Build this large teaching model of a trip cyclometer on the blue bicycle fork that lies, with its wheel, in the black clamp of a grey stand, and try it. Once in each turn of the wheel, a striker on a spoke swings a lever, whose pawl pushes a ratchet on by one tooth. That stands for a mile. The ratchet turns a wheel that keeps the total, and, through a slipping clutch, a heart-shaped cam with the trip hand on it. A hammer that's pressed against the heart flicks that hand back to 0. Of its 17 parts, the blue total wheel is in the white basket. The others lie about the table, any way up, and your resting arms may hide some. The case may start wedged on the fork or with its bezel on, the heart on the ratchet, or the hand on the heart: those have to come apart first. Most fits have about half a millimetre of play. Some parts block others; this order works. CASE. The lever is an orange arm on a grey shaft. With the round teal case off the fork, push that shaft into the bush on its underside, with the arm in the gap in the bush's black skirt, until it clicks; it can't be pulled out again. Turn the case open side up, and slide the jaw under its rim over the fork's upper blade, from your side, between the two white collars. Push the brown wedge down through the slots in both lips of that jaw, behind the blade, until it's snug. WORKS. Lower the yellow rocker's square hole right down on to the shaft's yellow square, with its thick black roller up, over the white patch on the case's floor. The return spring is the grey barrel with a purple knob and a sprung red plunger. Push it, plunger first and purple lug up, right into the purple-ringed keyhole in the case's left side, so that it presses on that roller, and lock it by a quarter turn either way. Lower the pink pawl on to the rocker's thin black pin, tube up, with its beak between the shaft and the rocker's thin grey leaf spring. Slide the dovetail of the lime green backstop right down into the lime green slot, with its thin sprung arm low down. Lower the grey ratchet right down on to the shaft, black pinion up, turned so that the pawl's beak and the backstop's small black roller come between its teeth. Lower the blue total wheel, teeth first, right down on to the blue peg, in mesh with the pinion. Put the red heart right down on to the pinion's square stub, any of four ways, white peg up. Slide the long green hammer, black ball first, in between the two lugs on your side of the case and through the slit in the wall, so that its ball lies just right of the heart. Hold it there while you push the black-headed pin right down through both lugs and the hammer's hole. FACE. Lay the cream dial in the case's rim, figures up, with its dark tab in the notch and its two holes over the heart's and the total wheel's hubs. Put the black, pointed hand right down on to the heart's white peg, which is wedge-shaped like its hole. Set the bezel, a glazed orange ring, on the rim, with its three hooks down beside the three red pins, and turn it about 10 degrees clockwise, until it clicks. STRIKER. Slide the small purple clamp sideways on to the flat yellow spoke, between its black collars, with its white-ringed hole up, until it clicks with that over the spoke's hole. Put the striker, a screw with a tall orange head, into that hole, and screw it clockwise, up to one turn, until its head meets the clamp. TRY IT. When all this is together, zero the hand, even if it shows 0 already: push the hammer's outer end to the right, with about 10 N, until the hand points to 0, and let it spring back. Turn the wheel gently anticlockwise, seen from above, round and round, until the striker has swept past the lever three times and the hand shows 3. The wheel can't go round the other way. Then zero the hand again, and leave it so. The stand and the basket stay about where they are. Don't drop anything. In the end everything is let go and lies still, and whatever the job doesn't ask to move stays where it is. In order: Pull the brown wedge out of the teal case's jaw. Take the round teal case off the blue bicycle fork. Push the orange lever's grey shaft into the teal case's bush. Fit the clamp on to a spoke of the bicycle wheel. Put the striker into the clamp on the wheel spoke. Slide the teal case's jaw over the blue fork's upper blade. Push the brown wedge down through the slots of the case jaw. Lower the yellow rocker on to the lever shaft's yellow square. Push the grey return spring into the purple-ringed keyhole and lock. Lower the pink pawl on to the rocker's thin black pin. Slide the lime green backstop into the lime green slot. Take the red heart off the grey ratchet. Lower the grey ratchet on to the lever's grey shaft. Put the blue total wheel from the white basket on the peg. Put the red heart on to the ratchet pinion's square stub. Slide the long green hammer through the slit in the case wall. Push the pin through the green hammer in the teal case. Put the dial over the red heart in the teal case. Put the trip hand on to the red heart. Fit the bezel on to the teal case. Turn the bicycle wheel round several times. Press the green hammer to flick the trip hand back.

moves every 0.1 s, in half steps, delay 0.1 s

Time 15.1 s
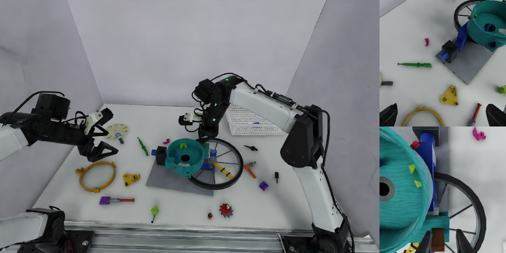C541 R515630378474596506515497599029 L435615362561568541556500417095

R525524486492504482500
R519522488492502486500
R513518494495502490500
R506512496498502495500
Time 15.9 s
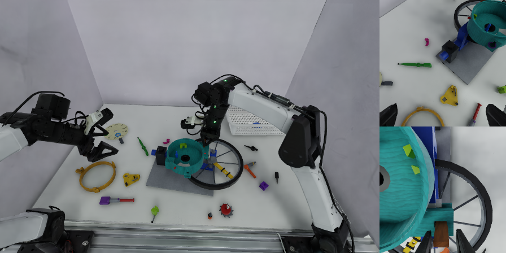C541 R518632376482598504516499599029 L435615362561568541556500417095

hold
hold
R497496501
R497494503
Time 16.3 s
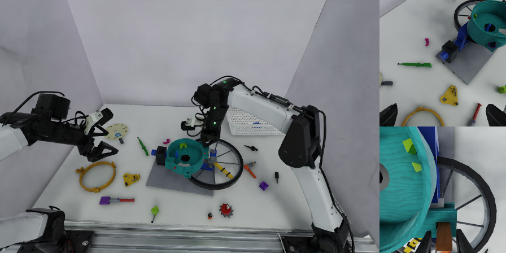C541 R519633376483599503516500599029 L435615362561568541556500417095

R497492503
R497492503
R495494502506498502500
R495494502507498503500
R495494502507498503471
R497488503507498503471
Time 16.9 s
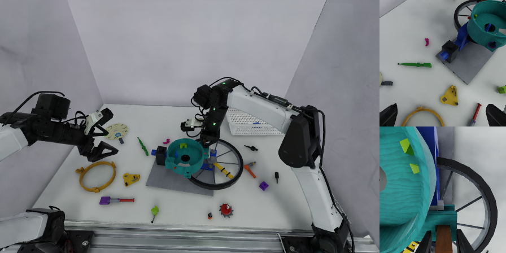C541 R519635376483599503516500599023 L435615362561568541556500417095

R497478503507498505484
R497478501507498505486
R497478501507498505486
R497478503507498505486
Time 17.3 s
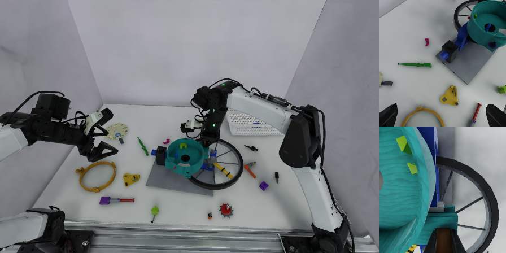C541 R519636376483599503516499599015 L435615362561568541556500417095

R497478503505500504490
R497480501
R497480501
R497480501
R497480501
R497480501
R497480501
R497482501
R497482501
R497482501
R497482501
R497482501
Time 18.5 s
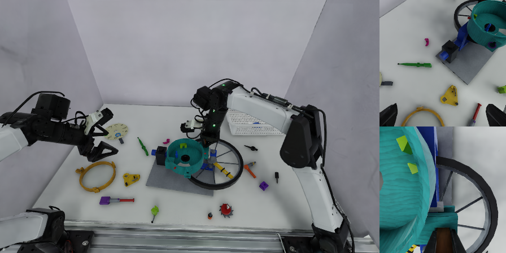C541 R519635376483599504516498599015 L435615362561568541556500417095

R497486503
R497494503
R497498503
R497498503
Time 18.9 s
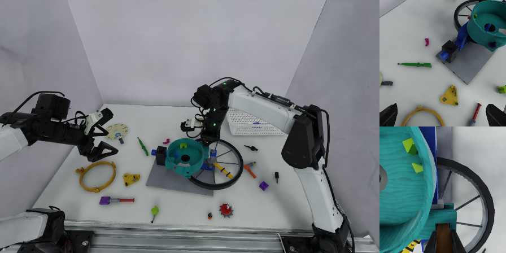C541 R519633376483598506516497599015 L435615362561568541556500417095

R497498503
R495498502
R496498500
R494498500
R494498500
R494498500
R494500500
R494500500
R496496500
R496490500
R496486500
R494484500
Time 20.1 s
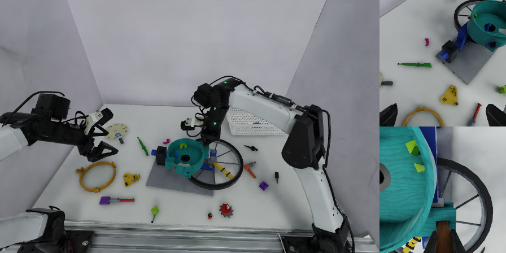C541 R519631376482598506516496599015 L435615362561568541556500417095

R496502500
R501538498492498488490
R515582495484500475490
R522602493482502468490
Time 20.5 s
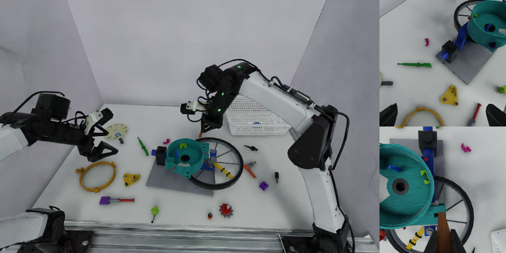C541 R515615377468594514516491598015 L435615362561568541556500417095

R526618493479502464490
R529624492477502464490
R529624492477502464490
R529624492477502464490
R526620493479502464490
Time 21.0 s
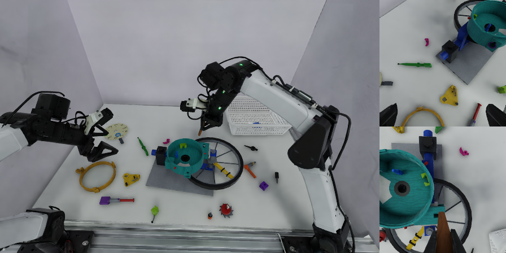C541 R515615377468594514516491598015 L435615362561568541556500417095

R523612496482502468490
R516584497486500475490
R509548499492500486490
R502522501497500492490
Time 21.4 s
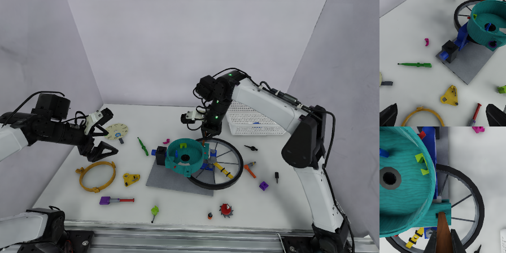C541 R518625376478597507516496599015 L435615362561568541556500417095

R500522500498500495490
R500522500
R500522500
R501522498
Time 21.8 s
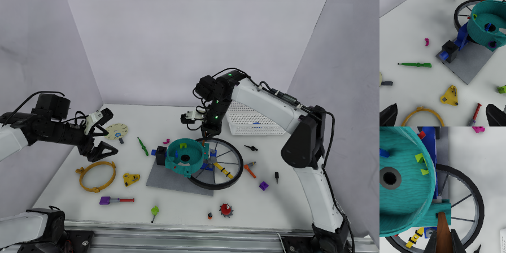C541 R518625376479597507516496599015 L435615362561568541556500417095

R501522498496500494490
R501522498496500494490
R501522498495500496490
R500522500
R500522500
R502508501499500504490
R504492500499500508490
R509480499501500513490
R510466502502500518490
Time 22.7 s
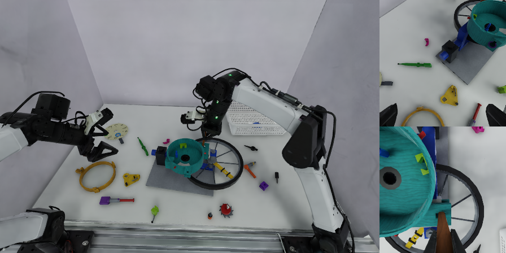C541 R518625376478597508516495599015 L435615362561568541556500417095

R509452499504498523490
R510438502505500527490
R534426511506502519490
R557414524507504509490
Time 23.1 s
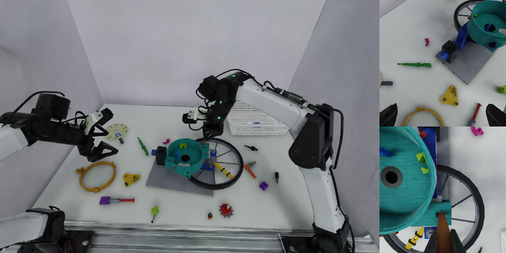C541 R519625376475597508516496599015 L435615362561568541556500417095

R549414523507504509490
R562428530509504504490
R570464529508504497490
R580484530508504490490
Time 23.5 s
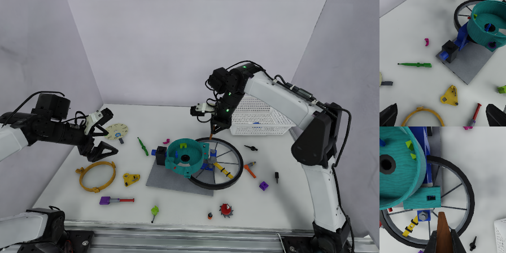C541 R526620379476597508519496598015 L435615362561568541556500417095

R588492538509508488490
R592492539509508486490
R588486539511506489490
R590486534511506489490
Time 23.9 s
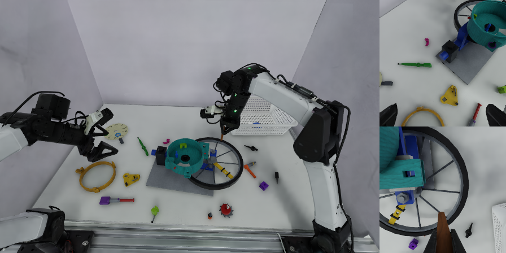C541 R538625384486599508522495597015 L435615362561568541556500417095

R592490528509506488490
R596492523509506486490
R571474522513502494490
R570468518513502494490
